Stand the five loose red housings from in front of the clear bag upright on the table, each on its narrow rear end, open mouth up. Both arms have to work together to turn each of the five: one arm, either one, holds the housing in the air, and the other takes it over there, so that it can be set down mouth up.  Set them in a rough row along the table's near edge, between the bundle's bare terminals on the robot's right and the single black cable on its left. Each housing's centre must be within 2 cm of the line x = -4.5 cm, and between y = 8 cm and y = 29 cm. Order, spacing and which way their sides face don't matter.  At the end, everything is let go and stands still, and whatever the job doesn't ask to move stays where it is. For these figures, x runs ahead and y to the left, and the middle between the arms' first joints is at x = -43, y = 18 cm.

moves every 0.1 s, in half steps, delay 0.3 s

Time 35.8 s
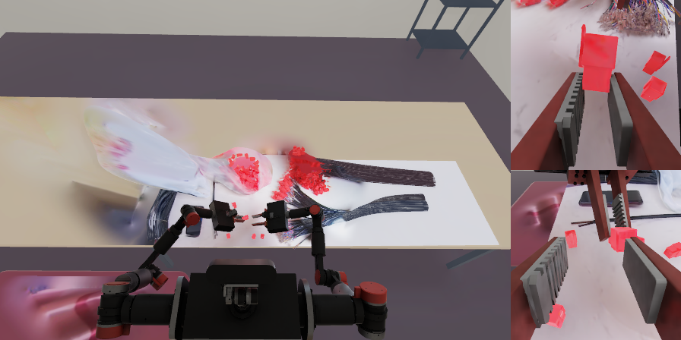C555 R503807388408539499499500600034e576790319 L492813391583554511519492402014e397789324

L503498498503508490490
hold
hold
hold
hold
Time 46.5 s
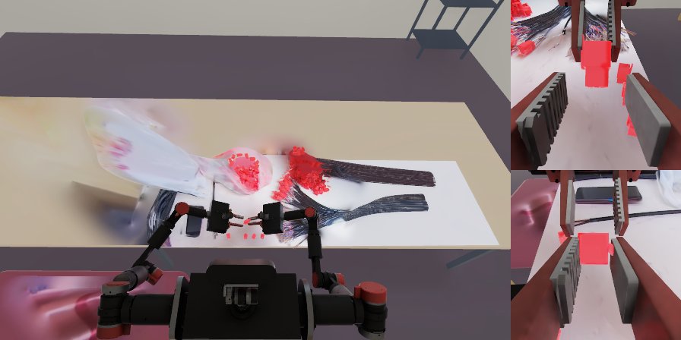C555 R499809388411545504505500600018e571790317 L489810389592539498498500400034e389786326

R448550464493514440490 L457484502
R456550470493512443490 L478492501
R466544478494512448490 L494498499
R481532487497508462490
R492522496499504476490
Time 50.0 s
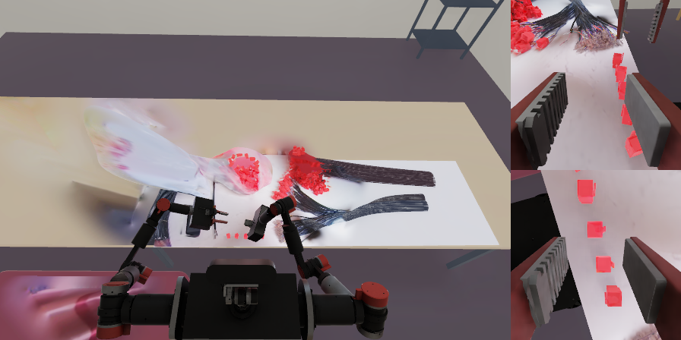C555 R500810376467594508525500597034e558781324 L473803389592539498498500400034e380784325

done
